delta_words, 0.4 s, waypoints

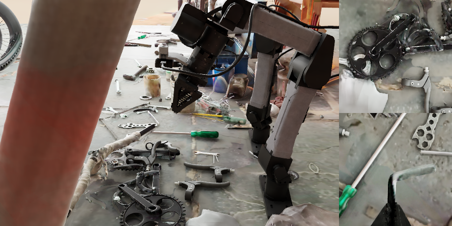R 58 425 1308, -45 88 -15, -40 -5 91, 5. L 21 297 798, -47 88 4, 10 1 100, 94. Camera 612, 0 38 92, 100 0 0

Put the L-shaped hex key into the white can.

R left 12 up 58 away 70 cw 17 tipleft 13 close 5 L right 0
